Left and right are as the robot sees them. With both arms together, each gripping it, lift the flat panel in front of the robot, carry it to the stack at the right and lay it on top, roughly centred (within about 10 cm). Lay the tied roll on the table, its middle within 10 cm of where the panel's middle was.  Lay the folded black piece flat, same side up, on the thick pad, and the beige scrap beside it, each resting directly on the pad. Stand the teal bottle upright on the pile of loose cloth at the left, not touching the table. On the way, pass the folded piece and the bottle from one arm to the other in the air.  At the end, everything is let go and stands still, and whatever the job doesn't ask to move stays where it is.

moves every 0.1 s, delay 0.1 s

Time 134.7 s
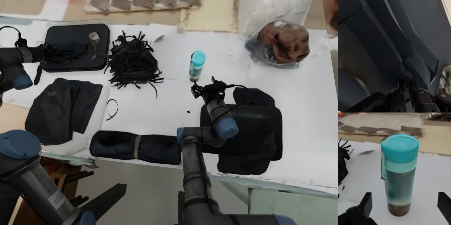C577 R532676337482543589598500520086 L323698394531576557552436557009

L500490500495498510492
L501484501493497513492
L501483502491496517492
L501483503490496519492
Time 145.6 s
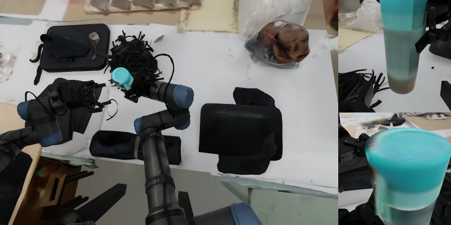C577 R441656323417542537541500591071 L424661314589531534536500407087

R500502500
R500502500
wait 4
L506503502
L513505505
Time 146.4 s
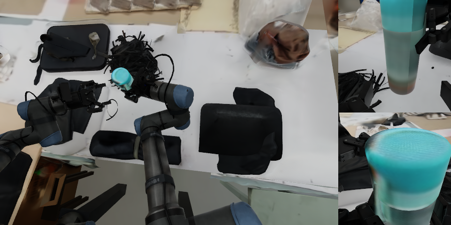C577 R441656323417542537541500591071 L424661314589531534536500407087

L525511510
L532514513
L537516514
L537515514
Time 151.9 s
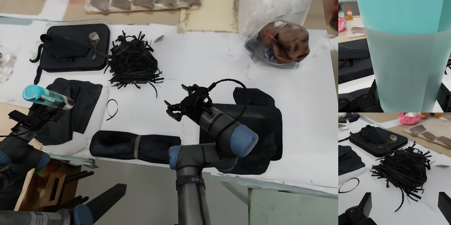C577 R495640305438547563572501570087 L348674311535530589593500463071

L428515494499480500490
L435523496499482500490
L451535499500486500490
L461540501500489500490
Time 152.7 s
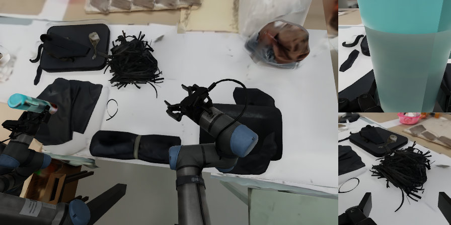C577 R495640305438547563572501570087 L313693309502531595600501497071

L498515500
L499514500
L500509500
L500505500
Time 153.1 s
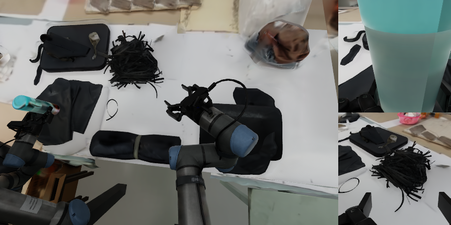C577 R495640305438547563572501570087 L312698309502530595600501498071

L500503500
L500503500
L500503499
L500503499
L500503499
L500503499
L500503500
L500502500
L500502500
L500502499
L500502499
L500502499499500499517
L500502500499500499517
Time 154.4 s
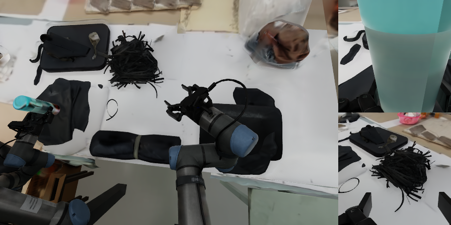C577 R495640305438547563572501570087 L312699309502530595600501498071

L500502500499500499517
L500501500500500500512
hold
hold
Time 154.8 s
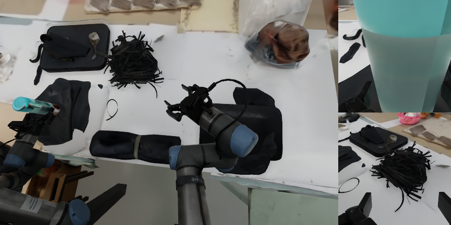C577 R495640305438547563572501570087 L312699309502531595600500498088

hold
hold
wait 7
L500498492
L500496484
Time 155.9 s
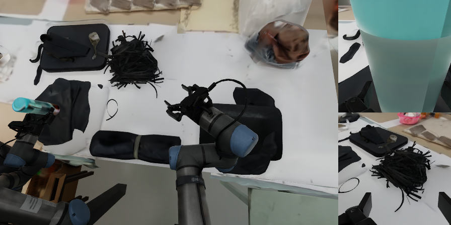C577 R495640305438547563572501570087 L312700309502531595600500498088

L499492471
L499489464
L498482457
L499476455
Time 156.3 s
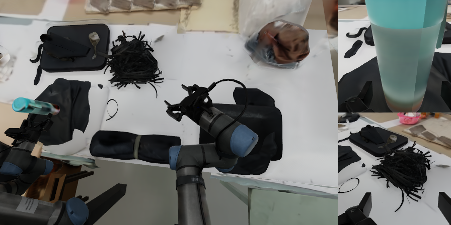C577 R495640305438547563572501570087 L312697299502531595600500498088

L498461456
L499450458
L499448465
L500455470
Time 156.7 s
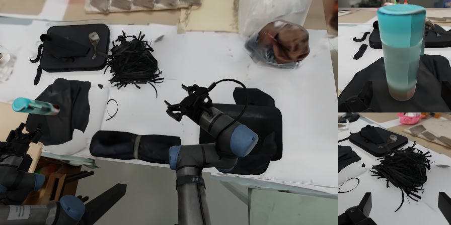C577 R495640305438547563572501570087 L311684283502531595600500498088

L500469480
L500477486
L500489494
L500495497
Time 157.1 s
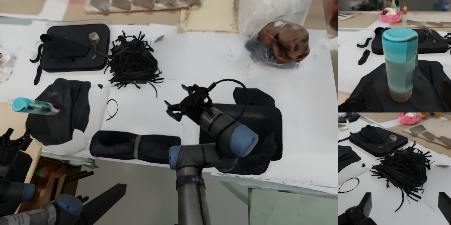C577 R495640305438547563572501570087 L311673276502531595600500498088

hold
hold
hold
hold
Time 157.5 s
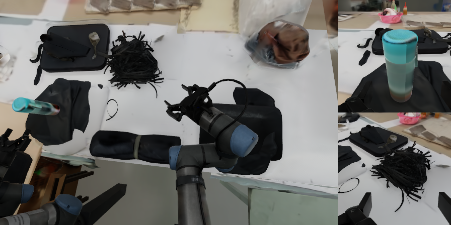C577 R495640305438547563572501570087 L311672276502531595600500498088

hold
hold
hold
hold
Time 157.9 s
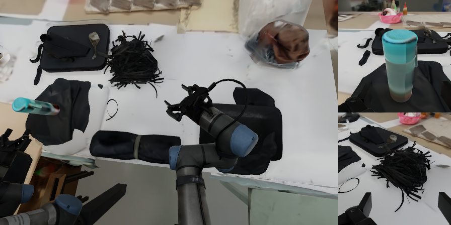C577 R495640305438547563572501570087 L311672276502531595600500498088

hold
hold
hold
hold
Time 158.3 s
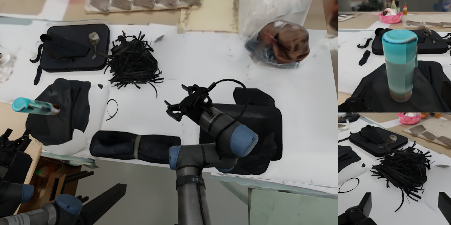C577 R495640305438547563572501570087 L311672276502531595600500498088

done
